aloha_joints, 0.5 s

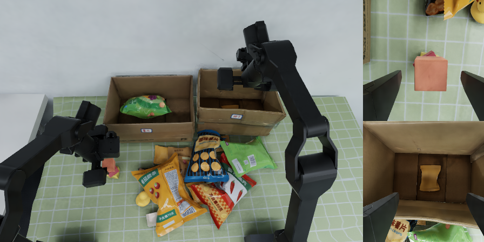R joints 7 120 118 -68 1 10, 479 -240 246, 36 2 -93, -3 -100 -4, 76. L joints -13 99 65 -53 10 72, 294 201 114, 0 -18 -98, -100 -7 1, 64. Camera 3 -29 878, 50 -2 -87, -4 -100 0
[-0.232, 1.734, 1.131, -0.921, 0.177, 1.258, 0.74, 0.131, 2.095, 2.068, -1.179, 0.023, 0.170, 0.88]

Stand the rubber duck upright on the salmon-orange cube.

[-0.232, 1.702, 1.199, -1.021, 0.175, 1.258, 0.75, 0.131, 2.095, 2.068, -1.179, 0.023, 0.170, 0.89]
